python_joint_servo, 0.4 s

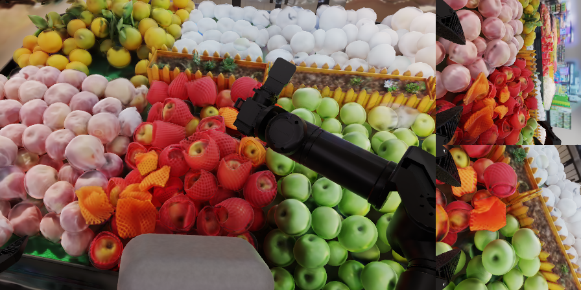R joints 79 -157 -84 -84 -144 -3 -70, 673 -52 229, 69 -8 -72, -32 -92 -21, 92. L joints 28 7 78 -144 26 48 -76, 267 440 214, 89 -36 -26, -38 -93 0, 92. Camera -18 -56 918, 63 12 -76, 19 -98 0
right.servo_j([1.377, -2.746, -1.462, -1.466, -2.515, -0.054, -1.229])
right.gripper.move(0.092)
left.servo_j([0.485, 0.114, 1.361, -2.511, 0.456, 0.835, -1.333])
left.gripper.move(0.092)

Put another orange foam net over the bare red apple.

right.servo_j([1.348, -2.710, -1.484, -1.547, -2.527, -0.070, -1.274])
